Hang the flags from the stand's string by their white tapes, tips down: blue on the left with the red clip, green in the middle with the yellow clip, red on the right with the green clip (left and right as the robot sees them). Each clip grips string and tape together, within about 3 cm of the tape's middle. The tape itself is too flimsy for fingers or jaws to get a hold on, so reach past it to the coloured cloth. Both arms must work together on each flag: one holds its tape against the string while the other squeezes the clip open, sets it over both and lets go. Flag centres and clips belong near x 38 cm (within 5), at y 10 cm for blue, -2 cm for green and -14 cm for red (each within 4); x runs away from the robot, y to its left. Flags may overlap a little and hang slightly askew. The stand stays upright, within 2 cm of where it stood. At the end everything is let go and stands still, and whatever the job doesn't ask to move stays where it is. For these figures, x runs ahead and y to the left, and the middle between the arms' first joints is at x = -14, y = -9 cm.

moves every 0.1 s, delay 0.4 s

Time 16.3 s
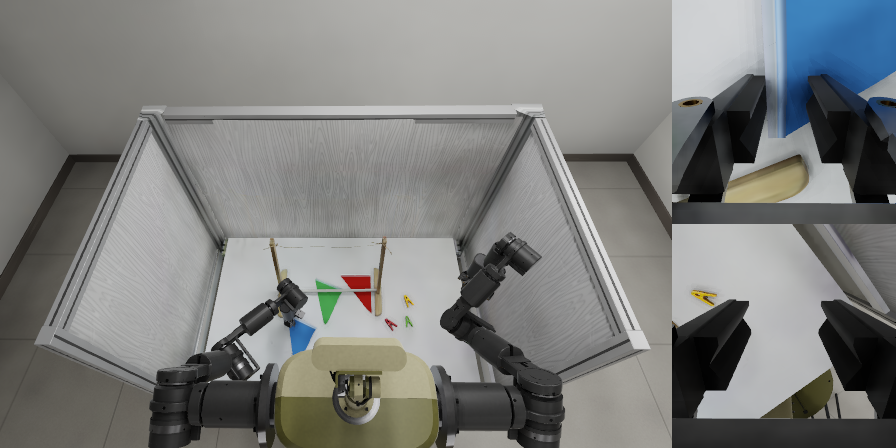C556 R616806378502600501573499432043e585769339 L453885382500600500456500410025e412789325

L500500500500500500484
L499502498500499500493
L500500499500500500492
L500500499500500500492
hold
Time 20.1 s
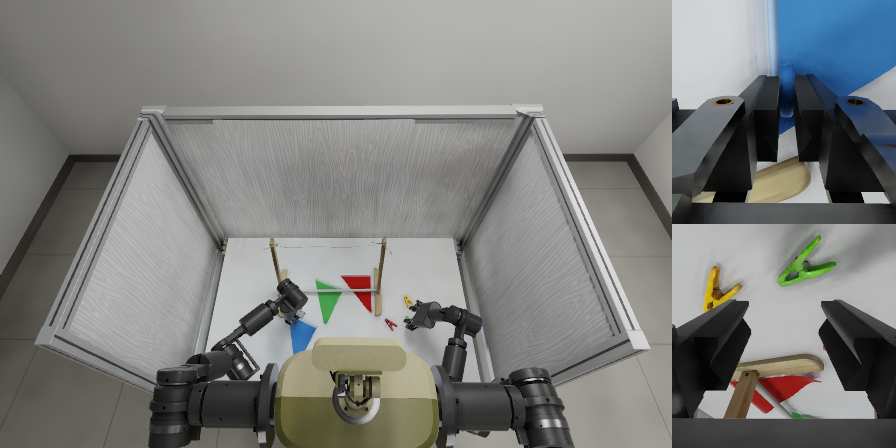C556 R568871380475591534448517416043e580798281 L453885382500600501456501410008e412790324

R488505492498508507500e499499488
R491503494499506505500e499499491
R495502496499504503500e500500494
R498501498e500500498
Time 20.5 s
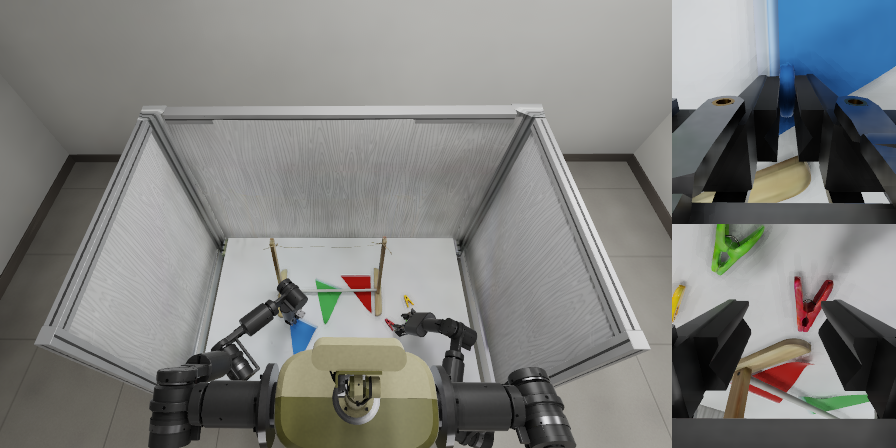C556 R560874375468588536431505428043e579798274 L453885382500600501456501410008e412790324

hold
hold
hold
hold
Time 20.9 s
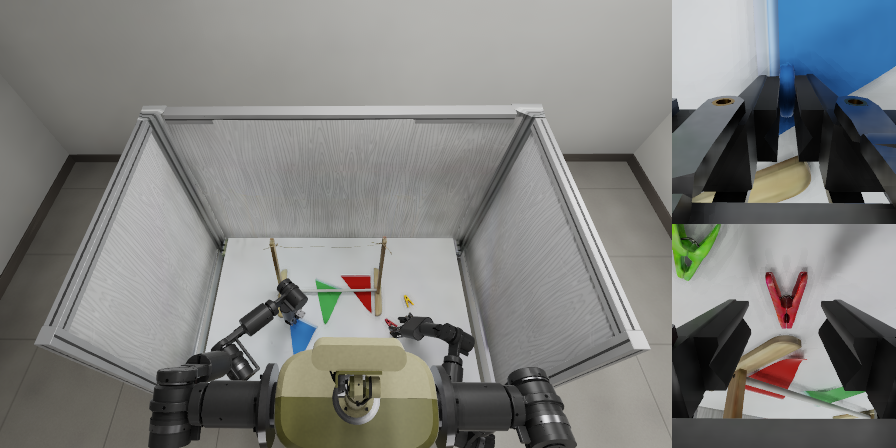C556 R557875374466586537427501431043e579798271 L453885382500600501456501410008e412790324

R498508501e501500501
R497524502500499500500e504502504
R498527502e506502506
R500514501e503501503
R501503501
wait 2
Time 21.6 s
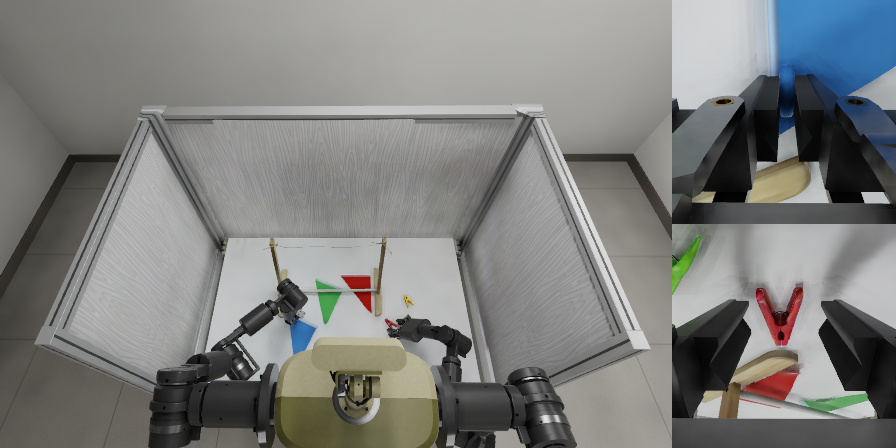C556 R556883373465587536428499431043e579798272 L453885382500600501456501410008e412790324

hold
hold
R500500500500499500470
R499500500500499500470
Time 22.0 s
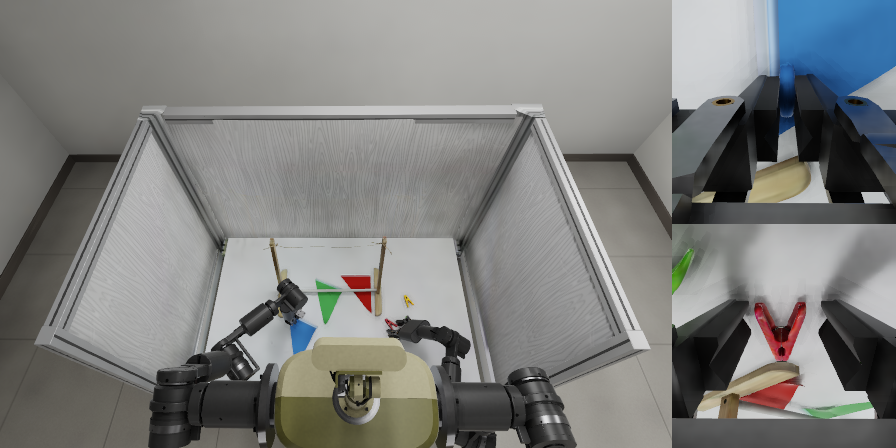C556 R556884373465587536428500431043e580799272 L453885382500600501456501410008e412790324

R500500500500500500479
hold
hold
hold
hold
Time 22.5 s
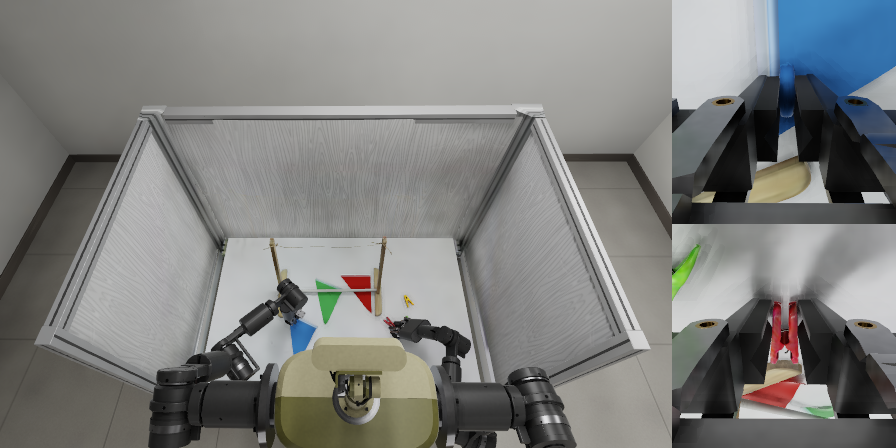C556 R556883374465586537428500431015e580799272 L453885382500600501456501410008e412790324

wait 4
R500499502500499499500e500500502
R502495508502496498500e499500507
R503489516504493497500e498500513
R505483524505490496500e498499520
R506478530506487494500e497498527
R508472536508484493500e497497532
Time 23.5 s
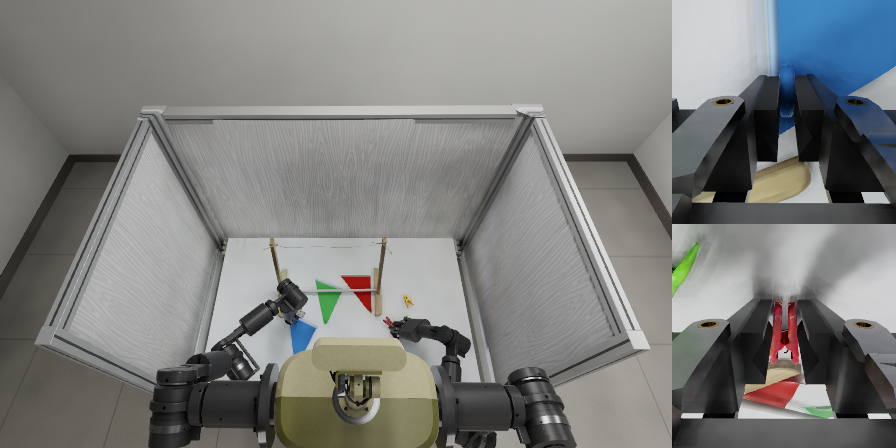C556 R557882375465586536430502429015e580799275 L453885382500600501456501410008e412790324

R508467538509482492500e496495536
R508462540509481492500e496492539
R508457541510480491500e496489542
R508453541510479491500e495486542
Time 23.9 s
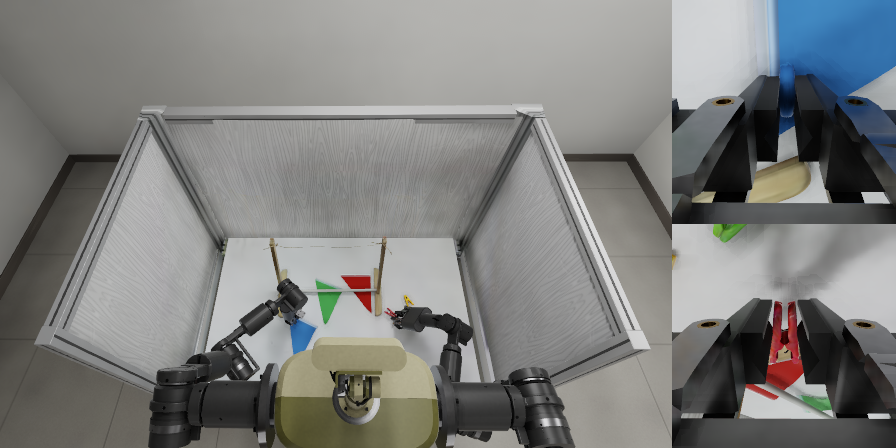C556 R559874387466586537446515417015e579798285 L453885382500600501456501410008e412790324

R506450538510478491500e495483543
R505446536511478491500e495481542
R505445532511479492500e495479540
R504445528510479492500e496476538
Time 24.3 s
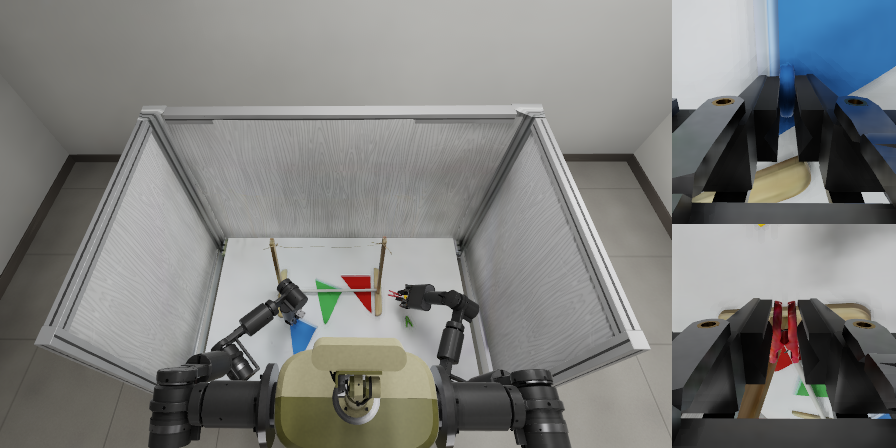C556 R563857403466585539477533408015e578793301 L453885382500600501456501410008e412790324

R502446524510480493500e496475536
R501448520509481494500e496475532
R500451515509482494500e497475528
R500455512508484495500e497477524
